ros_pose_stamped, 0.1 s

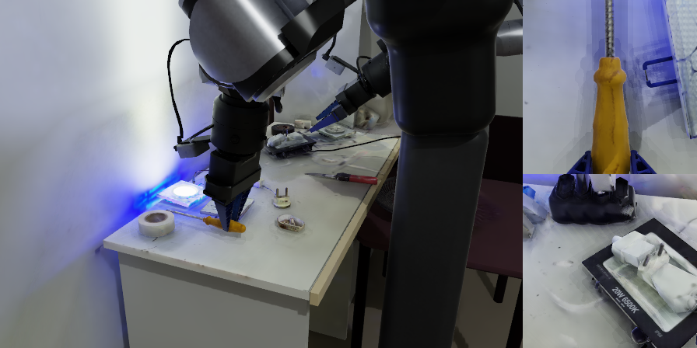R 241 -214 99, 80 14 -59, 16 -99 -1, 103. L 265 209 27, 20 -6 -98, -14 -99 3, 23. Camera -98 907 444, 37 -85 -38, -92 -40 0
right_pose: {position: {x: 0.2410, y: -0.2144, z: 0.0987}, orientation: {x: -0.888, y: -0.072, z: -0.453, w: 0.041}}
right_gripper: {position: 0.1034}
left_pose: {position: {x: 0.2645, y: 0.2089, z: 0.0268}, orientation: {x: 0.992, y: -0.069, z: 0.102, w: 0.024}}
left_gripper: {position: 0.0231}

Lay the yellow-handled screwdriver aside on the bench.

left_pose: {position: {x: 0.2640, y: 0.2078, z: 0.0216}, orientation: {x: 0.992, y: -0.069, z: 0.102, w: 0.025}}
left_gripper: {position: 0.0000}
